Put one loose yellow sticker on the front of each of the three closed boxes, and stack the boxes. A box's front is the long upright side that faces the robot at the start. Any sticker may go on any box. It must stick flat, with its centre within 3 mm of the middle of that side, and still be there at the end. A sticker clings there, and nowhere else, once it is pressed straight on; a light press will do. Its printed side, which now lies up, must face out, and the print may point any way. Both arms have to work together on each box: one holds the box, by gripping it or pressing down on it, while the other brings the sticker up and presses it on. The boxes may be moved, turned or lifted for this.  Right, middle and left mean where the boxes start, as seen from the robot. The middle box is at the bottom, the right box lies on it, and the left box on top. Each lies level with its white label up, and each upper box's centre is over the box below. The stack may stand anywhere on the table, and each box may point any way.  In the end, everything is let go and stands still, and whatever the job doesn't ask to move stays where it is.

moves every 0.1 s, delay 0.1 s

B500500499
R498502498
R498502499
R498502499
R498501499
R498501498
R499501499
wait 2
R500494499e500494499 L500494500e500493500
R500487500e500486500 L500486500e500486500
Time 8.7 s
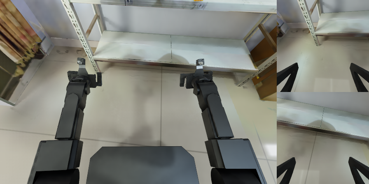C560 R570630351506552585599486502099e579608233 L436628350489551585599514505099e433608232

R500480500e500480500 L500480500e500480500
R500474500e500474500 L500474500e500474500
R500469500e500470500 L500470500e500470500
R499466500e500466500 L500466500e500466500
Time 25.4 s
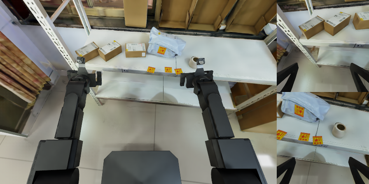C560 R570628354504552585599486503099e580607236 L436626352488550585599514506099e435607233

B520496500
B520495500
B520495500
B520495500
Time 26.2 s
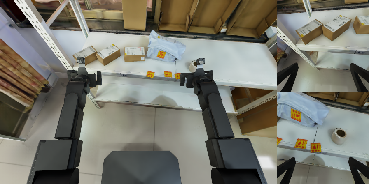C560 R566629351506552585599486502099e575608233 L432627350489550586599514505099e429608232

B519495500
B520495500
B520495500
B520495500
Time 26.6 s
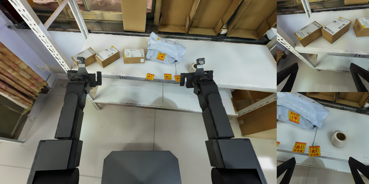C560 R570627353506552585599486502099e579606236 L436625353489550586599514505099e433606235

B520496500
B520496500
B520496499
B520496500
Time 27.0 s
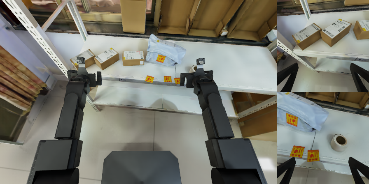C560 R571627353506552585599486502099e580606235 L437625352489550586599514505099e434606234

B520495500
B520495500
B520495500
B520495500
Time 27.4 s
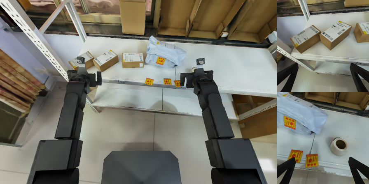C560 R571630351506552585599486502099e580609233 L437628351489550586599514505099e434609232

B520496500
B520496500
B520496500
B520496500
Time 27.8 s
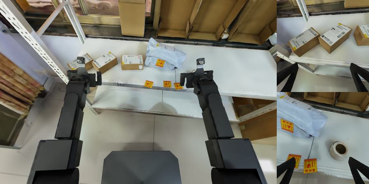C560 R571629352507552585599486500099e578608234 L437627353490550586599514503099e432608235

B520495500
B520495500
B520495500
B520496500
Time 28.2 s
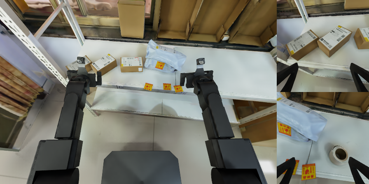C560 R573627352507552585599486500099e580606234 L439625354490550586599514503099e435606235

B520496500
B520496500
B520496500
B520495500
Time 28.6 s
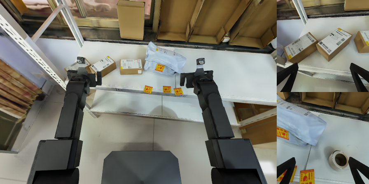C560 R568627354505552585599486502099e578606236 L434625352488550586599514505099e432606234

B520495500
B520495500
B520495500
B520496500
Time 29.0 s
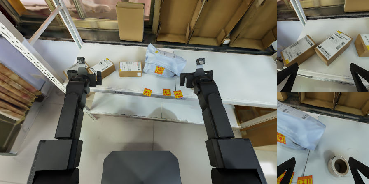C560 R570628350506552585599486501099e579607232 L436626350489550586599514504099e433607232

B520496500
B520496500
B520496500
B520495500
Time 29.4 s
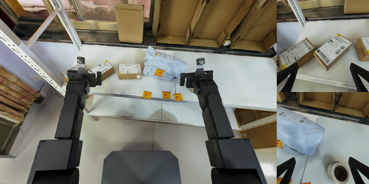C560 R573626348506552585599486501099e582605230 L440624348489550586599514504099e436605230

B520495500
B520495500
B520495500
B519496500
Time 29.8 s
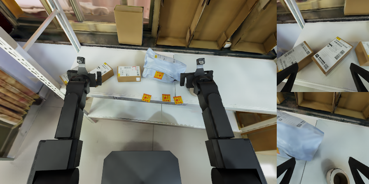C560 R569627353506552585599486502099e578606235 L436625352489550586599514505099e433606234

B519496500
B519496500
B520496500
B520495500
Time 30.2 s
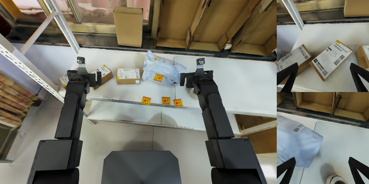C560 R571627353505552585599486502099e581606235 L437625352489550586599514505099e435606234

B520495500
B520495500
B520495500
B520496500
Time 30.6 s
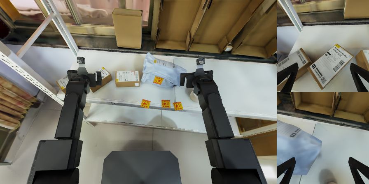C560 R573629356506552585599486502099e582608238 L440627355489550586599514504099e436608237

B520496500
B520496500
B520496500
B520495500
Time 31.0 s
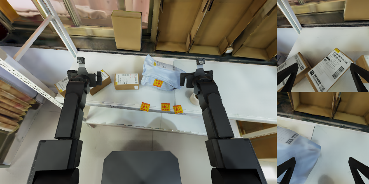C560 R568631353506552585599486501099e577610236 L434629354489550586599514504099e431610235

B520495500
B520495500
B520496500
B520496500
